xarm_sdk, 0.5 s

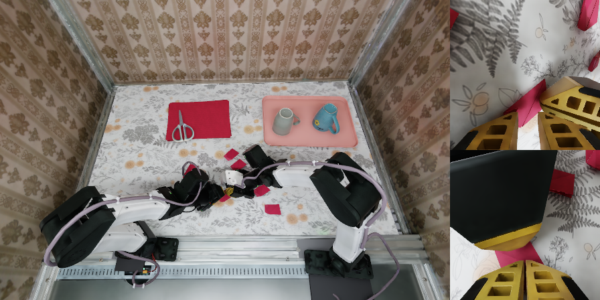R 210 51 15, -19 72 -67, 97 23 -2, 0. L 190 83 21, 35 -57 -74, 38 -63 67, 14. Camera -93 20 851, 49 6 -87, 8 -100 -2
right.set_servo_cartesian([209.7, 51.5, 15.2, -178.2, -47.9, 102.0])
right.set_gripper_position(0)
left.set_servo_cartesian([190.3, 83.4, 21.1, 137.8, 0.0, 31.1])
left.set_gripper_position(131)

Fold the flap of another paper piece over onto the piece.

right.set_servo_cartesian([207.0, 50.8, 42.9, -179.1, -48.3, 104.0])
left.set_servo_cartesian([187.2, 84.4, 28.5, 139.4, 0.7, 30.7])
left.set_gripper_position(136)
